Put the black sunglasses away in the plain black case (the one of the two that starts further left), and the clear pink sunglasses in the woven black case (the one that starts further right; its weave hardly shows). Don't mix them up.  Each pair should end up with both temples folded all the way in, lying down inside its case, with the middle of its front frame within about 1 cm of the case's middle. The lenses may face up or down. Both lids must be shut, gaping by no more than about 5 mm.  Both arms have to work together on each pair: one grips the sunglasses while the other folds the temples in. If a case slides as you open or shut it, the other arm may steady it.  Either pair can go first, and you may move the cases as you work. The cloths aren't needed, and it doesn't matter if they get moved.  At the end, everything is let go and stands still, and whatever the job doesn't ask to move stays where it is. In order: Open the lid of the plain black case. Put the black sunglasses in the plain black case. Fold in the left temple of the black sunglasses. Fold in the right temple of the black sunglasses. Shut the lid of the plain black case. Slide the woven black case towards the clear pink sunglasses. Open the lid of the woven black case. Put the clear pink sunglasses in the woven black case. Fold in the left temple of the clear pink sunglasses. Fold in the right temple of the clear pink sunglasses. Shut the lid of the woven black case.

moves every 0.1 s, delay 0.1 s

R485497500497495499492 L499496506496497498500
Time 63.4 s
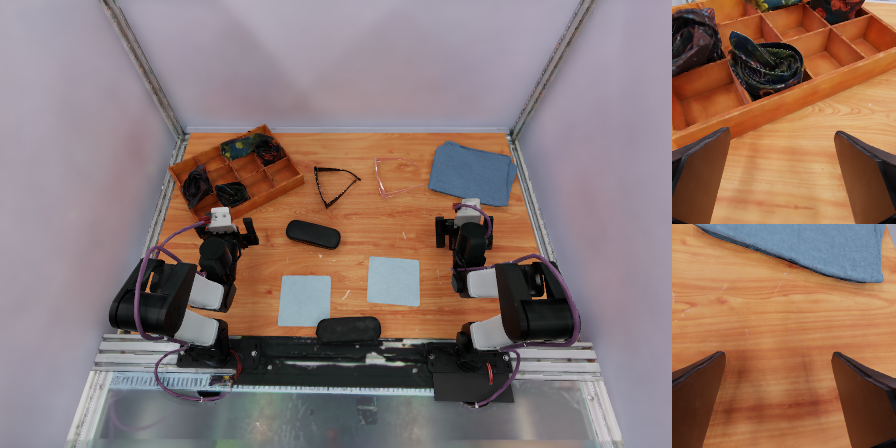C559 R585723386521534592596474488089 L426714388490511599599498510088

R470494500494491497492 L499491513492495497500
R458490500492487496494 L499484520489493495500
R454484504493486495500 L499480525488491494500
R459484504492488494500 L498491521484490494500
R461488501490489493500 L496502516480489494500
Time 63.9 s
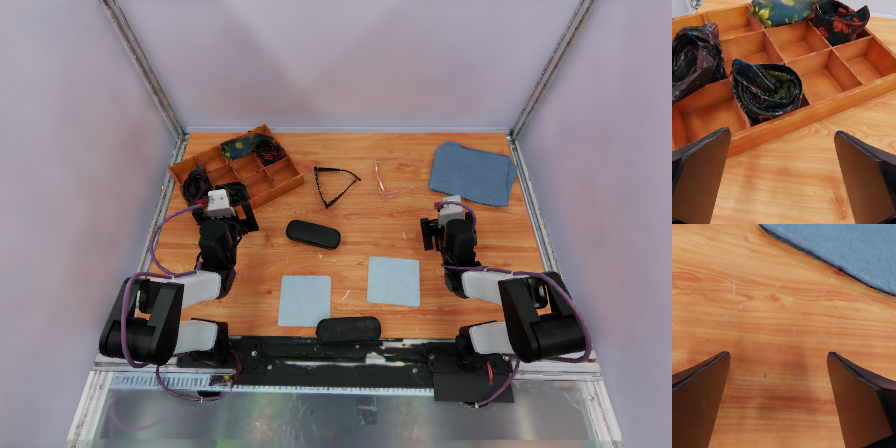C559 R568720386504542590595471509081 L426706396484521596598494518088

R461490499489488492500 L495503514479489494500
R460489499489488492500 L495499515480489494500
R461489500490488492500 L496498516481489494500
R460489500490488492500 L496500515482489494500
R460493500490488492500 L496500514482489494500
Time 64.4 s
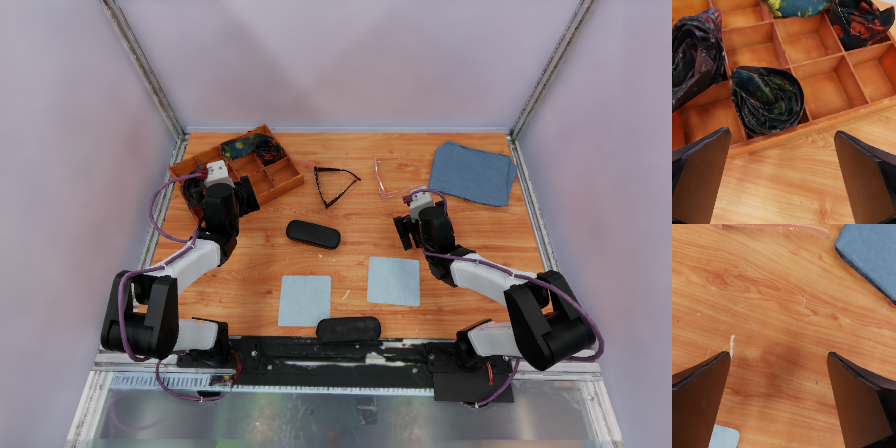C559 R549716386490553584590468531081 L425704404476541588595492530088

R461496499489487491500 L496498514483489495500
R460496499489487492500 L495496514483488495500
R459495499490486492500 L495494514484488495500
R456495499490485493500 L494495513484488495500
R455495498490484493500 L495497512484488495500
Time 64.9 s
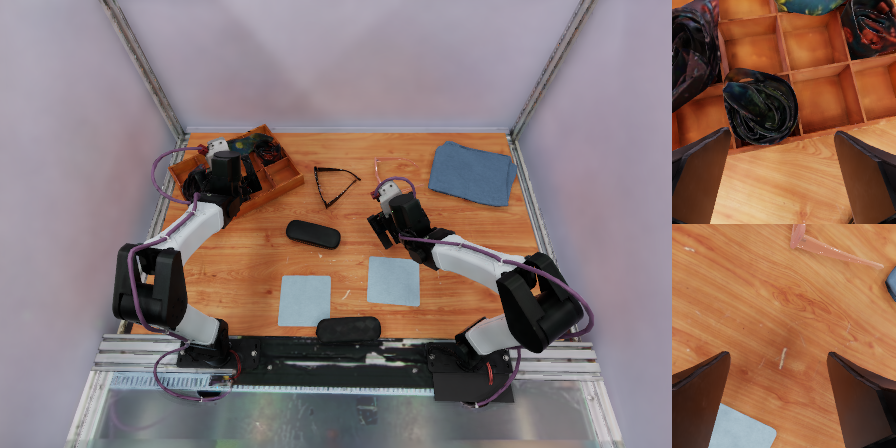C559 R534715386481563575581467548081 L426702412472557577592492539088

R454496497489484493500 L493497511483488495500
R455495497489484494500 L492497511483487495500
R454495497489484494500 L490498510483487495500
R454497496489484493500 L489498509483487495500
R455497496490483493500 L490500508483487495500
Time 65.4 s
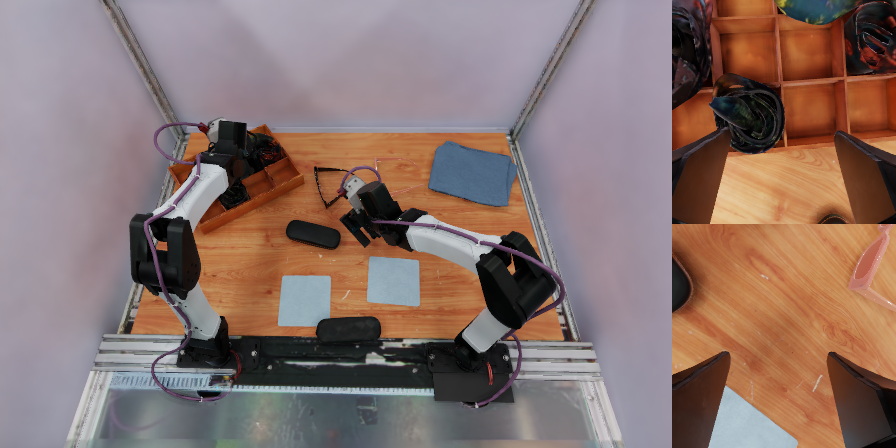C559 R514713387471574561567469568081 L426701421468572561585494552088

R454499494489483493500 L491500507483487495500
R456499494489483493500 L492501506482488495500
R456499495489483494500 L493501505482488495500
R456500494489482494500 L493501498486491496500
R457501492489482493500 L493502489489494497500
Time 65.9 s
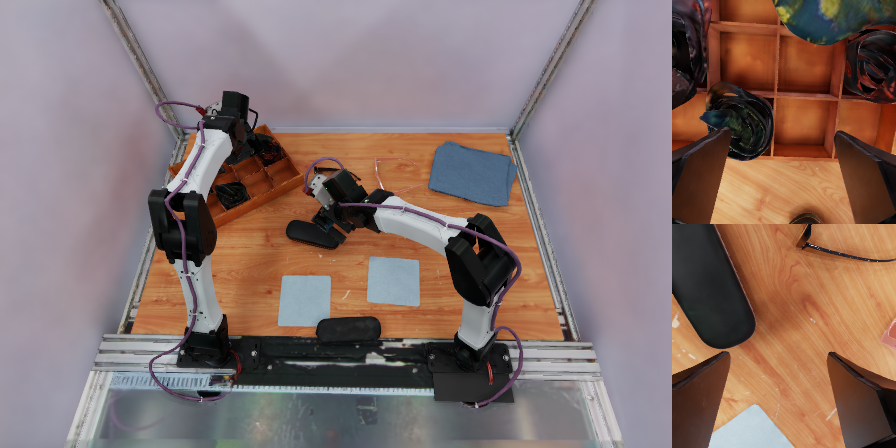C559 R497713387466581548552474581081 L425700429465581547579498561088

R459502492489483493500 L494502483492496498500
R471502491491487494500 L495497488495497499500
R478502490492488495500 L495495494498497499500
R484501491492490495500 L495494497
R481499494493490496500 L496495499
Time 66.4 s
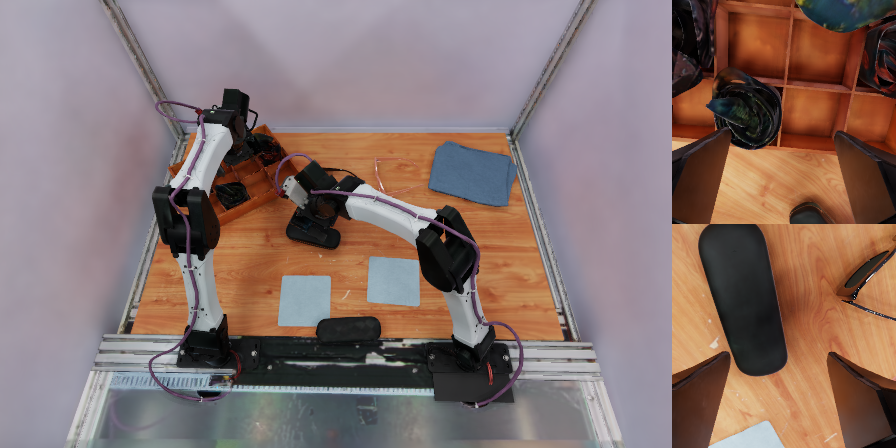C559 R485714386465587535539480590081 L424702425465585540577501563088

R481499495494491497500 L497497499
R485500492495492497500
R489501491495493497500
R490500493496493497500
R490499495497494498500
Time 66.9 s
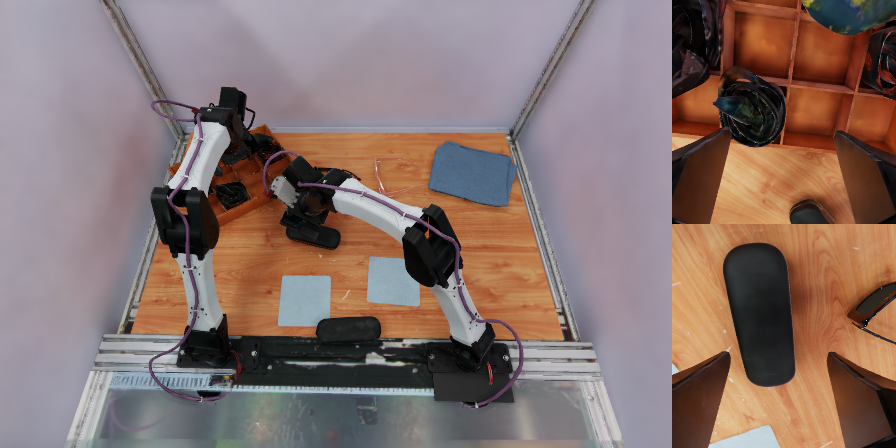C559 R479714386464589528532484593081 L423701424465585540576501564088

R490499495497494498500
R490499495497494498500
R492499495497495498500
R495499495498496499500
R498500495498497499500
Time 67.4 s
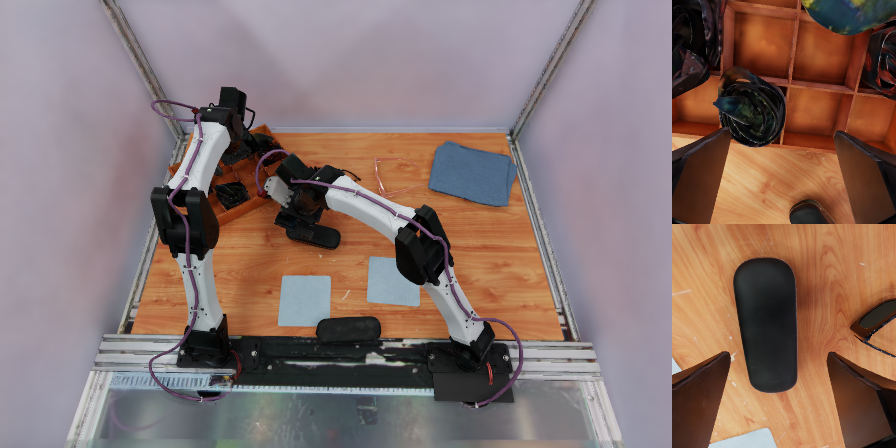C559 R476714386465590525528485595081 L423701424465585540576501564088

R499499496499497499500
R499499496499497499500
R498499496
R498499497
R497498498
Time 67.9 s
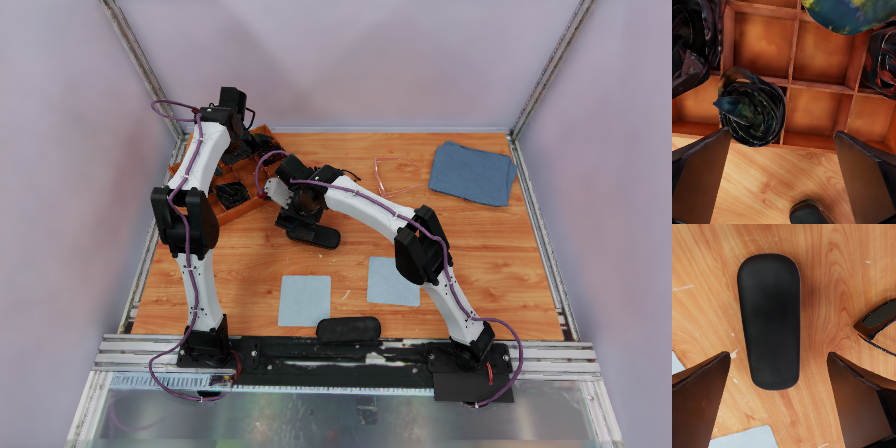C559 R476714385465591523527486595081 L423701424465585540576501564088

R498499499
hold
hold
hold
hold
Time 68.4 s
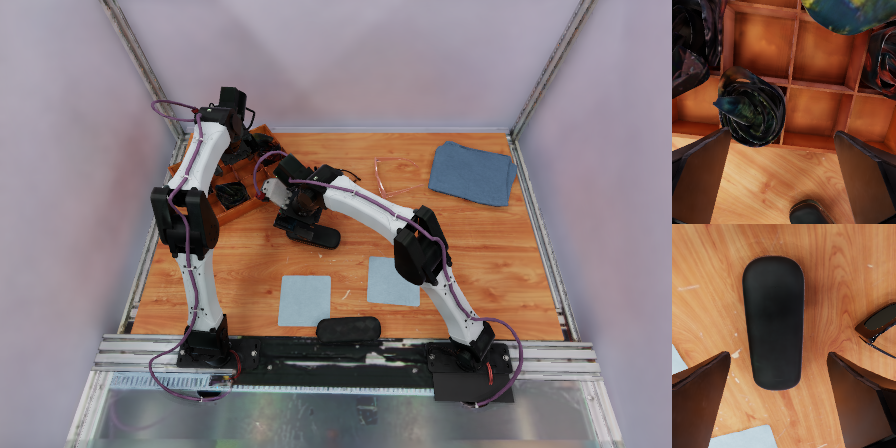C559 R475714385465591523525486596081 L423701425465585540576501564088

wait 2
R501511501
R501519501
R501521501
R501523502500499500500
R499518504
R499518504
R500520503
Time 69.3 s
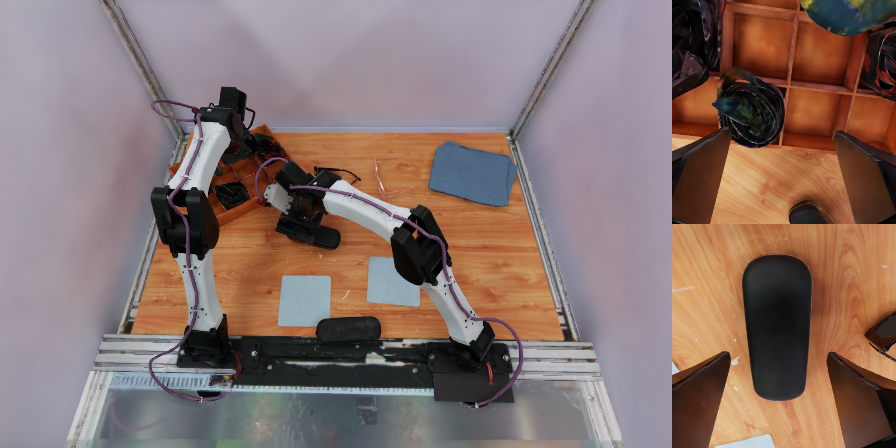C559 R476720384465591522524487596081 L423701425465585540576501564088

R501517503
R500514503
R500514503
R500516502
R501517502
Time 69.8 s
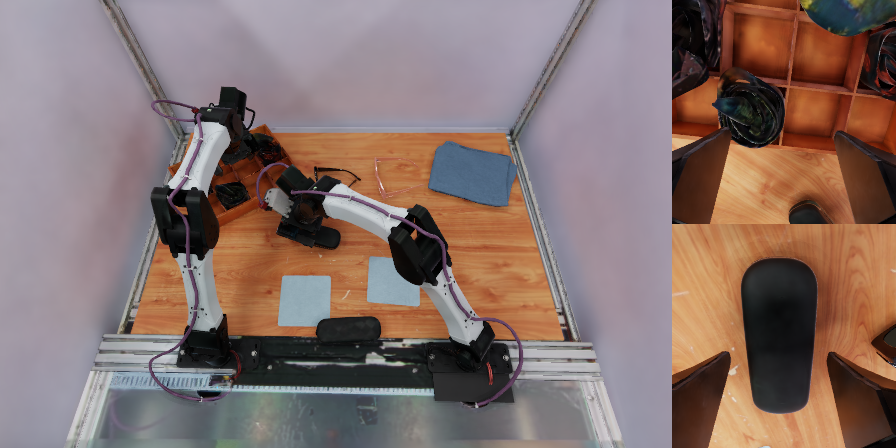C559 R475724384465591522524486596081 L423701425465585540576501564088

R502515502
R502512502
R502509502
R501507502
R502507501
